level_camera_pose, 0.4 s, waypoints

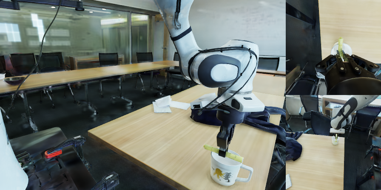R 266 342 491, -2 100 -1, 62 2 78, 16. Camera 451, 0 29 96, 100 -1 0
R567586373498600499562502578016

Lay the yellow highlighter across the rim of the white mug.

R569586373500600500562500578000
